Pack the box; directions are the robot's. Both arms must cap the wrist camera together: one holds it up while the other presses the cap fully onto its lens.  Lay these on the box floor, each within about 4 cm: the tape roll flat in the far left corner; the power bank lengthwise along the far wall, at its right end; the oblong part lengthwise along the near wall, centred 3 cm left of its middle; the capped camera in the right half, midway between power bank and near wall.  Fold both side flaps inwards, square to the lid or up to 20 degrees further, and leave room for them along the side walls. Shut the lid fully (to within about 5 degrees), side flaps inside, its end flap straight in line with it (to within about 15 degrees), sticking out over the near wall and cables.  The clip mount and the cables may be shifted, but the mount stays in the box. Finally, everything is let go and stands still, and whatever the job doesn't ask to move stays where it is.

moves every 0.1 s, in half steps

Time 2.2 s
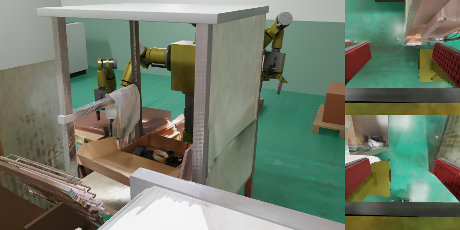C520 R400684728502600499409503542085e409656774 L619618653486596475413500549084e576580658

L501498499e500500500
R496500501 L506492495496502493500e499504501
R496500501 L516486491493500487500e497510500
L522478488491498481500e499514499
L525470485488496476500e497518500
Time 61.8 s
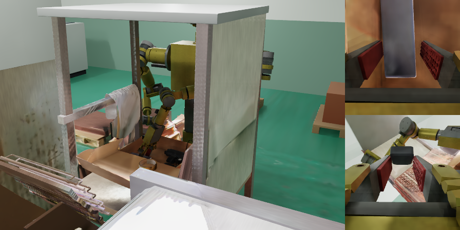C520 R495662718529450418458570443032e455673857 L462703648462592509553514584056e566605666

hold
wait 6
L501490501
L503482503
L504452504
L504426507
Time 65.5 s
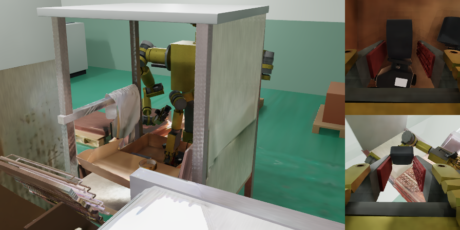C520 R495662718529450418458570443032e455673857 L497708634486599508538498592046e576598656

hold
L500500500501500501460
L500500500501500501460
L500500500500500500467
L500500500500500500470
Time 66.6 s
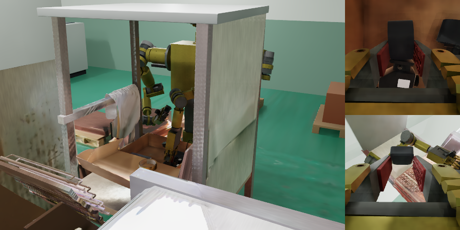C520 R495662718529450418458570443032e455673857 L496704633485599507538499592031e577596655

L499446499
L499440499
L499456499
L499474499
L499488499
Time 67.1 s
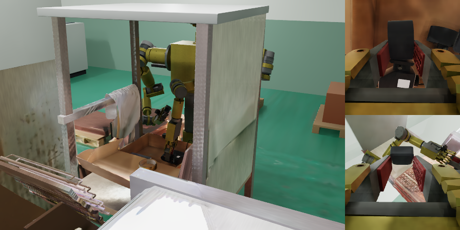C520 R495662718529450418458570443032e455673857 L496694633485599507538499592031e578589655

L500496497
hold
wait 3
L499486501
L500472500
R507498488504498493490 L497448517496500501490
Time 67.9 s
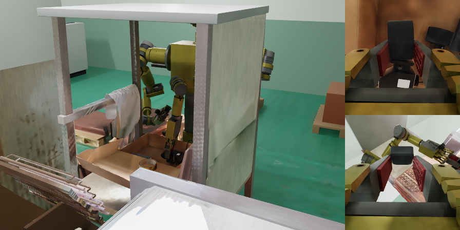C520 R495662718529451418459571443032e456673856 L496689634485599507538500592031e579585655

R515498475506494486490e529504487 L492430535493498501490
R528496451511486473490e534514466 L486426552489496502490
R541496429517482462490 L482432566486496502490
R546494424518480458490 L484432570484498501490e490402551
R546492421518480455490 L484432570484496501490e487406562
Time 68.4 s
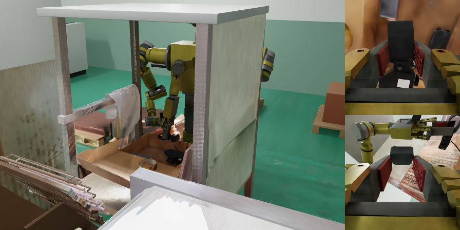C520 R505661702526454415493587451032e461677845 L492670651483598496533510594031e580562662

R545490422517480457490e533516436 L485430566484496501490
R548490422517478457490e538512435 L485434569484496501490
R531490427512484466490 L495452562490498501490
R512488434509490478490 L504468557
R496490449506496489490 L506482538
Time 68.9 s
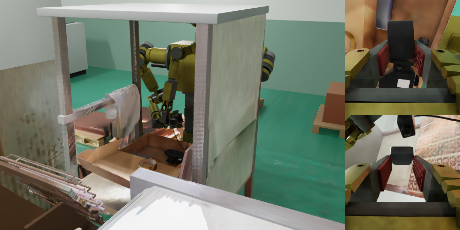C520 R512659683525457413527589464032e467681829 L490657668482598487531518593031e578547675

R484490463 L504490521e502476523
R487494474 L502496511e499482520
R491494484e509500489
R496498493e510498496
hold
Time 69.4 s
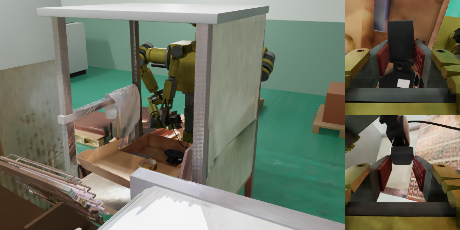C520 R511659677525458413528589465032e466681825 L490656671482598487531518593031e578544678

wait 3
R497500500
R494500500
R494498500500498500490
R492496500
R492498500
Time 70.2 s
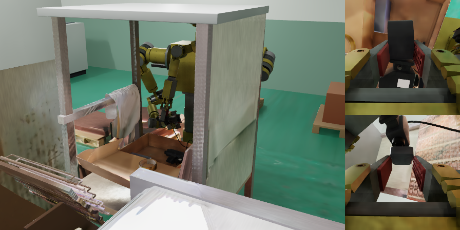C520 R510659678526458413528589465032e465681825 L489656671481597487532518593031e578544678

R493498498
R496498498
hold
hold
hold
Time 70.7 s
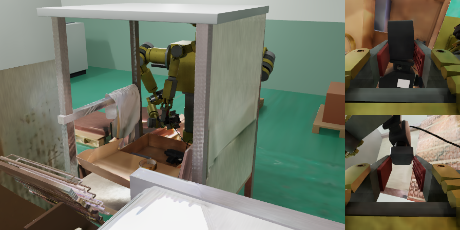C520 R509658677526458413528589465032e464681825 L490656671482597487531518593031e578544678

hold
hold
hold
hold
hold
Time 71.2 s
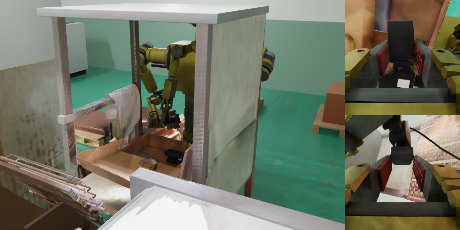C520 R509658677526458413528589465032e464681825 L490656670482597487531518593031e578544678

hold
hold
R499498499500498500490
R497498497
R496496496
R495496491
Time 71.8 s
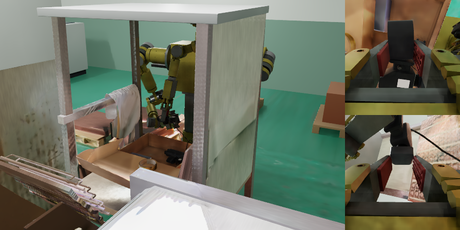C520 R508657676526458413528589465032e463682824 L490656670482597487531518593031e578544678

R493498490
R493498490
R496496490
R496498490e506500495
R495498491e506500495
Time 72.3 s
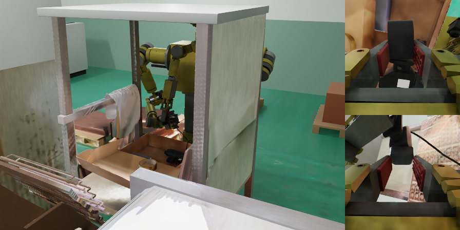C520 R507657674527458413528589465032e463682822 L490656670482597487531519593031e578544678

R493498490
R496498493
R496498496
R497500497
hold
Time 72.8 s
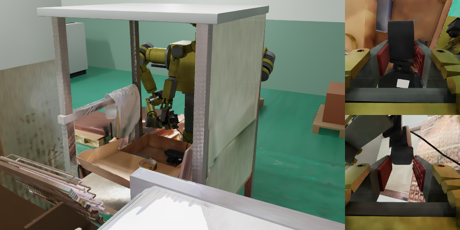C520 R507657673527458414528589465032e463682821 L490656669481597486532519593031e578544678

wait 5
R499500501
R500500503
R501502504
R501502504
hold
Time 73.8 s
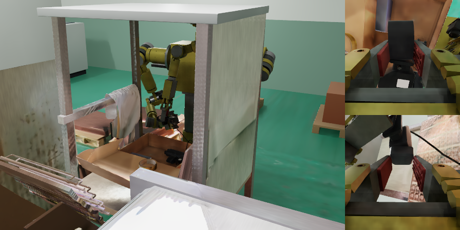C520 R507657674527458413528589465032e463682822 L490656670481597487531519593031e578544678

hold
R500500500500498500514
R500500500500498500514
R499498499500500500513
R500498500500500500506
hold
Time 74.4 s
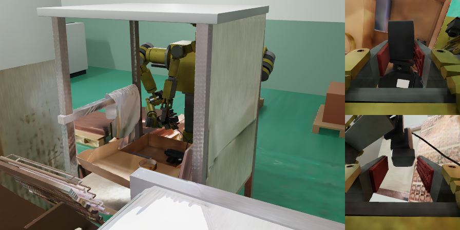C520 R506657673527458414529589465043e463682822 L490656670482597487531518593031e578544678

hold
hold
R497504508
R494510520
R500520547 Le500494508
R506526568 Le498492510
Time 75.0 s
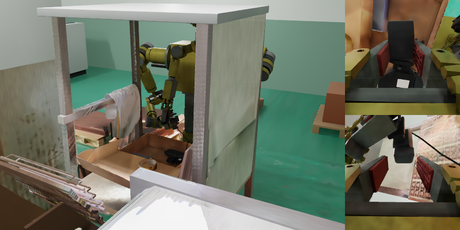C520 R506659680527457414529589465043e463681828 L490657671482598488531517593031e577545679

R514530577501506516500 L493514498
R517528580499514531500 L484530504503500503490
R502524561499520542500 L470560509508500506490
R485522539498522551500 L457584510512500507490
R479518533497522552500 L454596515515502505490e466586463
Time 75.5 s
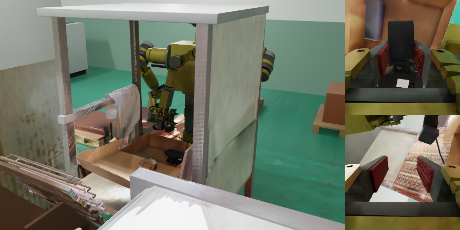C520 R506665696527466410488591461043e467676847 L483671673478597494531513594031e572555675

R478520532497524552500 L453596514515502505490e466596463
R478518532497524552500 L450598517514500506490
R478518532498524551500 L451598515514500506490
R478518532495524551500e526470542 L457592516514502506490
R478520532497524552500e526470536 L463588516513500505490
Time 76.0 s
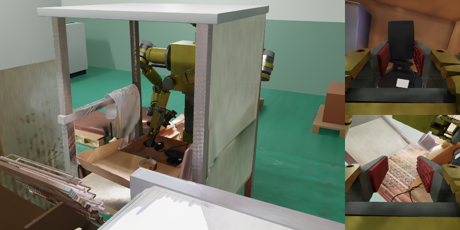C520 R499671705520475405435569468043e476668859 L470696675472596506531504595031e565582668

R478520532498522551500 L481562512507500502490
R478518532498522551500 L497536508
R478518532497524552500 L498516504
R476518533495526551500 L498508504
R476520530497524549500e535468514
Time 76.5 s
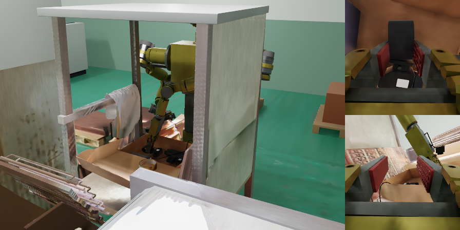C520 R492674713509479403404525486043e490657865 L468704676472596507531502595031e565593666

R475520529500524550500e518476513
R485514522500516535500 L499500501500500503517
R490510515499510520500 L499498501500500503517
R496506507498506510500 L501500499500500500516
Re486506505 L499500501500500500507
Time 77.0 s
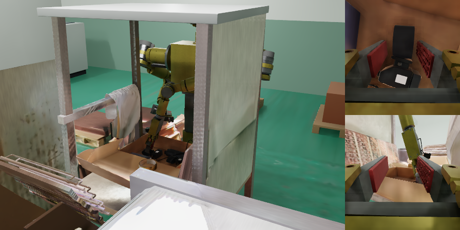C520 R489677718502479402400500498043e494653866 L468704676471595508531502595045e565593666

Re480508508
hold
hold
hold
hold
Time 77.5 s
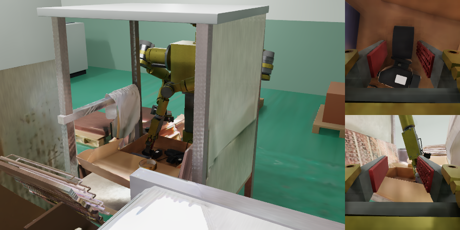C520 R489677718502479402400500497043e492654867 L468704676471595508531502595045e565592666

hold
L500490500
L501480499
L501450499
L500422500
L503428456500484503539
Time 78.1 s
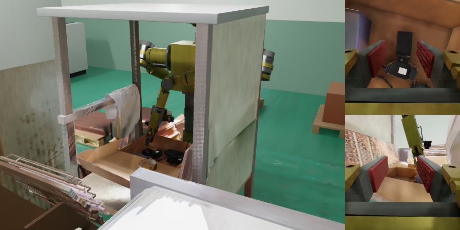C520 R489677718502479402400500497043e492654867 L468692674470595507529502596050e567585665

L508444415501468504539
L515462396501462504527e530460483
L515474387500460506509e529468484
L517476383498460504500
L516478386500460506500
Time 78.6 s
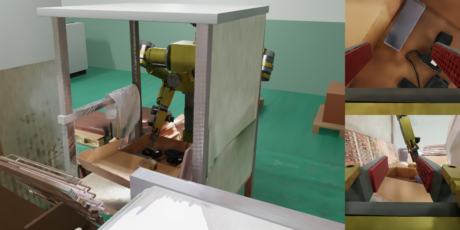C520 R489677718502479402400500497043e492654867 L473683647466594497492501600082e574578660

L516478386500458506500
L518476387501458504500
L516476389501460504500
L518478387501460504500
L516480389500460506500
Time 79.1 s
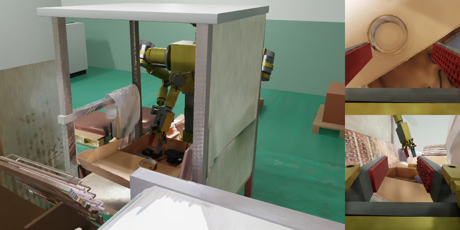C520 R489677718502479402400500497043e492654867 L477676614465592483454499589082e577579658

L515482393500460506500
L511488424500472503500
L506492453501482501500
L502496479501490501500e494526500
Le503510494
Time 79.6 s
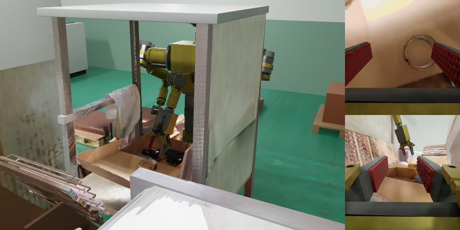C520 R489677718502479402400500497043e492654867 L480672598467591475437498577082e574587658

hold
hold
hold
L499506501500502500460
L499512501499504501460
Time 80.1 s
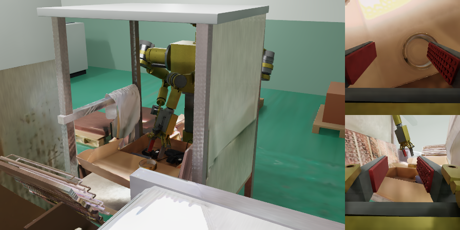C520 R489677718502479402400500497043e492654867 L480674599467591476437498578063e574588658

L497524506497506500460
L497536508496508498478
L497540506497506500500
L498542504497504500500
L500540500
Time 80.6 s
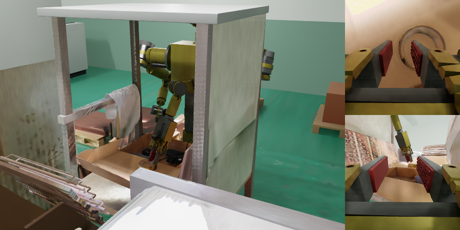C520 R489677718502479402400500497043e492654867 L478683600465591475441500581028e575590657

L501540501e502534496
L501532501e502532496
L498524504
L500514500
L501510501
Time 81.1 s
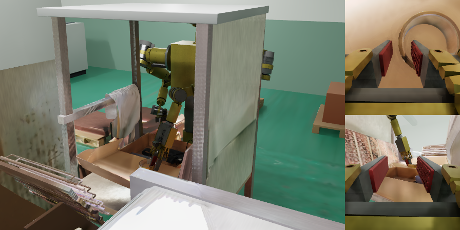C520 R489677718502479402400500497043e492654867 L479690600466591475441500581028e575595656

L500504500
hold
L501500501500500500472
L500500500500500500472
L500502500500502500483
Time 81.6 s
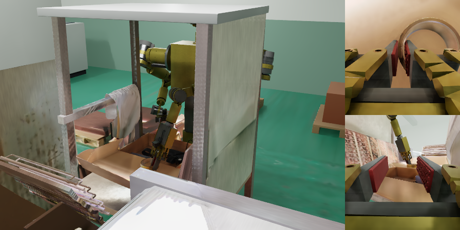C520 R489677718502479402400500497043e492654867 L479690600466591475442500581009e575596656

L500498500500500500492
L499500501500500500492
L501500499500500500492
L500496500
L500490500
L500478500
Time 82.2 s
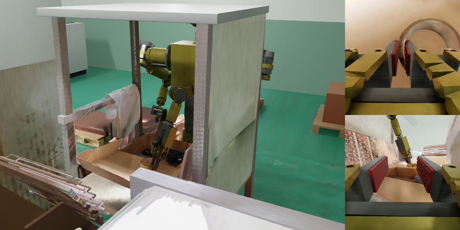C520 R489677718502479402400500497043e492654867 L479689600466591475441500581009e575595656

L499464499
L499468499
L499476499
L500488500
hold
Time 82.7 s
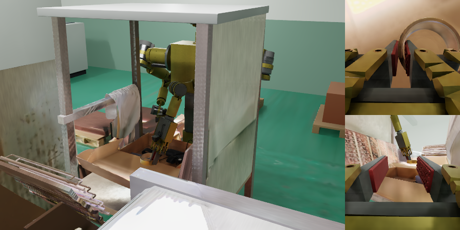C520 R489677718502479402400500497043e492654867 L479683599466590475441500581009e576591656

hold
hold
L508496509500490500492
L519494518500480500492
L534488531500464500492
L550484541500448500492
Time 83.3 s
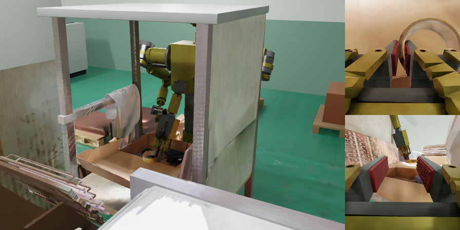C520 R489677718502479402400500497043e492654867 L484682606472591469423498564009e578582656

L555484544499446499492
L554488546497446497492e491460520
L552498547497444497492e485482516
L551508551500444500492
L552518550500446500492
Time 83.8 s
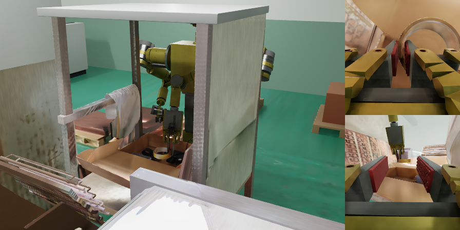C520 R489677718502479402400500497043e492654867 L499682618493591459401498512009e575572662

L554524548500444497492
L548536545500450497492e477532508
L540548542500456500492e485548495
L522558526501476501492
L504558507
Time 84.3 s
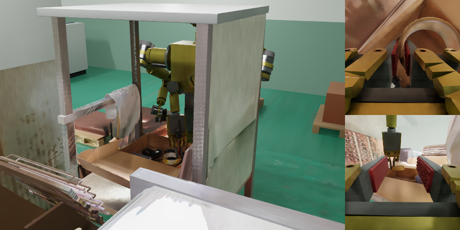C520 R489677718502479402400500497043e492654867 L510694628509591460403499476009e570580664

L501558501
L501560501e499564487
L501548501e505562485
L503538506
L501522501
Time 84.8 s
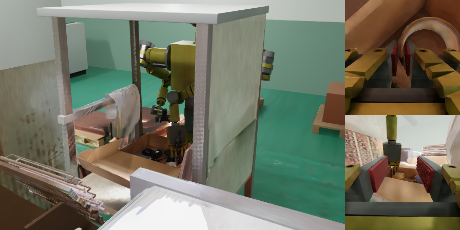C520 R489677718502479402400500497043e492654867 L510706628509591460403500476009e569591662

L500512500
L500504500e503518494
Le504516493
L501502501500498500522
L500502500500500500522
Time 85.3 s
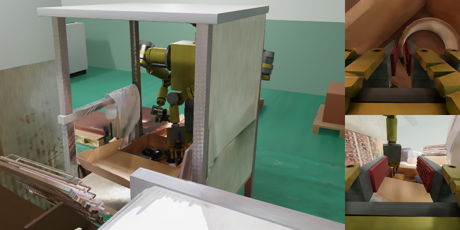C520 R489677718502479402400500497043e492654867 L510707628510591460403499476018e570594661

L500500500500500500519
L501500499500498500505
L500500500
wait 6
L500490500
L500482500
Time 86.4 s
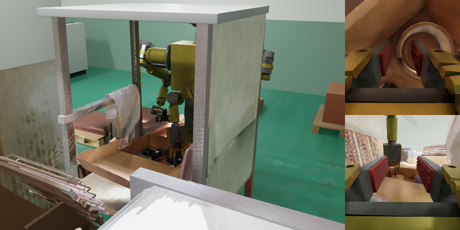C520 R489677718502479402400500497043e492654867 L509705628509591460403499475029e570592661

L499452499
L499424499
L494420467487492509540
L492424436475482518540
L493442416470476523540
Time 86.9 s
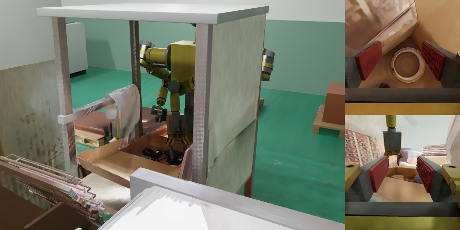C520 R489677718502479402400500497043e492654867 L508687619505586450407486466064e572583660

L489460403465474527522
L490486402464474526510
L492506404464472526500
L495512433474480519500e497572491
L497510459484488512500e506572486
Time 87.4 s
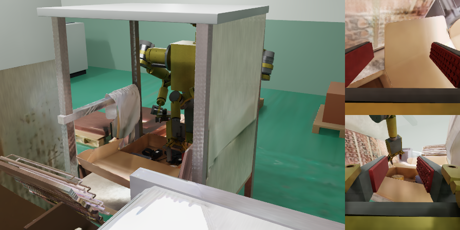C520 R489677718502479402400500497043e492654867 L506684596502568427422455456079e572590660

L499514484494494505500
L501508499
hold
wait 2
L500506494
L500512486
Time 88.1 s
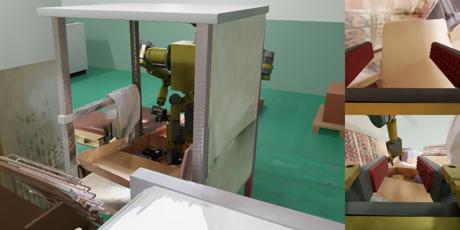C520 R489677718502479402400500497043e492654867 L506686594502567426424453455079e572596659

L499524473e512550492
L500534462e513566491
L501538463504502499500
L497532465503506494500
L491506478502524482500
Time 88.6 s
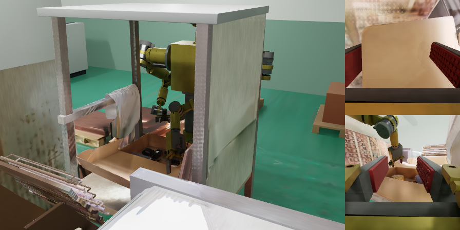C520 R489677718502479402400500497043e492654867 L505693584501568426419457460079e574605658

L485482495505542470500e520476481
L483470502507546469500e522466479
L483474511507546469500
L480472513505544468500
L475472518505542468500
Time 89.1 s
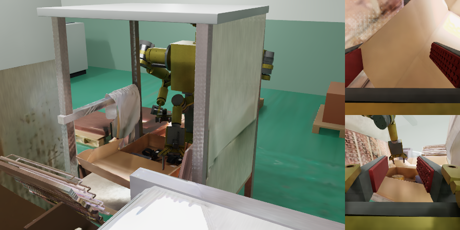C520 R489677718502479402400500497043e492654867 L500687586493573432401489499079e577597655

L471476522505540473500
L468480524505538473500
L468486524505538473500
L467492529505538473500
L469498529505538473500
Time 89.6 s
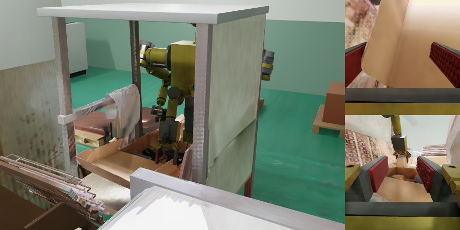C520 R489677718502479402400500497043e492654867 L492684594489580440409516538079e574591658

L468504530505536473500
L492496515503522483460
L513490505502510493460
L529482492500504494462
L534480490502500496481
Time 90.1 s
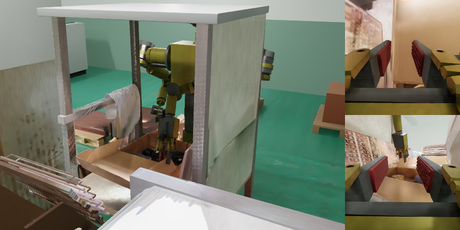C520 R489677718502479402400500497043e492654867 L493681596490582444418525552029e573589658

L526484492
L516490493
L507496496
hold
L500498500500500500472
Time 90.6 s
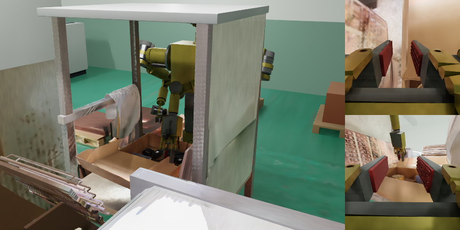C520 R489677718502479402400500497043e492654867 L496680595490583445418525552022e576586656

L501500501500500500472
L500500500500500500484
hold
hold
hold
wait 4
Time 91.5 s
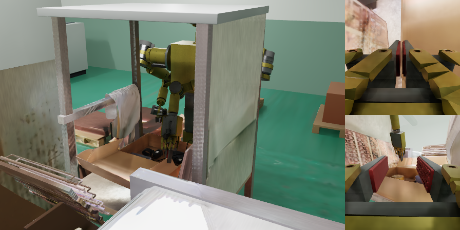C520 R489677718502479402400500497043e492654867 L496680596490583445419526553002e577586656

L503496503491500505499
L503494506484500509499
L508488512471502516498
L511482517461502526499
L515484522458504526498
